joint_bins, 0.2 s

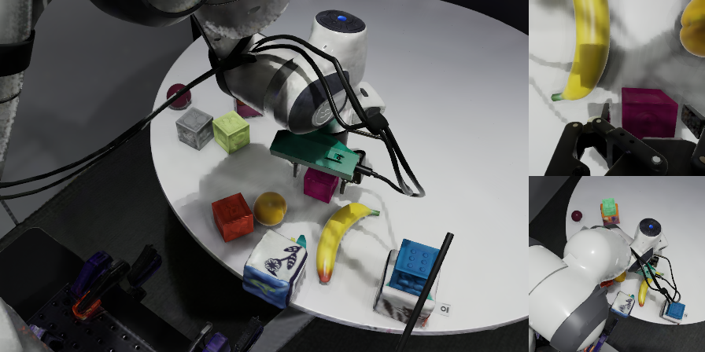R joints -8 34 0 -121 0 155 -18, 562 -83 24, -1 0 -100, -18 98 0, 88. Camera 17 -341 754, 53 37 -77, 58 -82 0

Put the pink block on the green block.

128 127 128 128 128 128 128 250
